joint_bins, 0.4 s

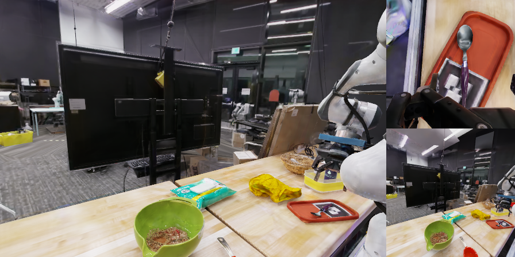R joints -59 -17 1 -151 17 106 23, 202 -205 96, 0 52 -85, 100 -1 -1, 88. Camera -16 611 419, 79 -59 -18, -59 -81 3

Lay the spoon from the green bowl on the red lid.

done
